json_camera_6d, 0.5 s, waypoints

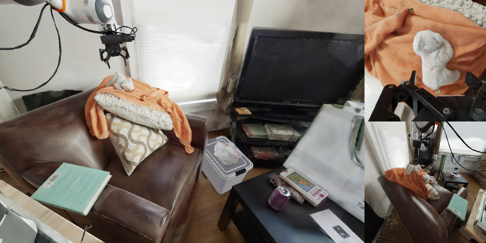R -378 -319 867, -2 78 63, -85 32 -42, 89. Camera 752, 5 -85 -52
{"arm": {"position": [-0.378, -0.319, 0.867], "rotation": [0.526, 0.543, -0.655, -0.850, 0.316, -0.421], "gripper": 0.089}}

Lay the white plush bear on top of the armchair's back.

{"arm": {"position": [-0.396, -0.329, 0.882], "rotation": [0.558, 0.552, -0.620, -0.828, 0.317, -0.464], "gripper": 0.089}}
